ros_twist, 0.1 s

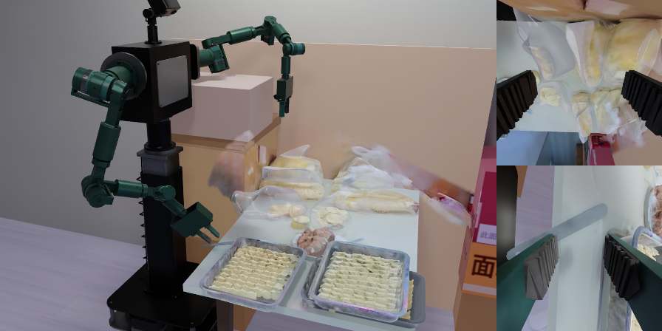R 238 -105 48, 55 40 -73, 78 6 62, 41. L 362 478 453, -1 -1 -100, -5 100 -1, 80. Camera 960 -1608 967, -33 88 -34, 94 35 0

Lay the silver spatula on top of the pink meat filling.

right_twist: {linear: {x: -0.073, y: -0.019, z: -0.029}, angular: {x: 1.40, y: 0.23, z: -1.00}}
right_gripper: {position: 0.042}
left_twist: {linear: {x: 0.000, y: 0.000, z: 0.000}, angular: {x: 0.00, y: 0.00, z: 0.00}}
left_gripper: {position: 0.080}
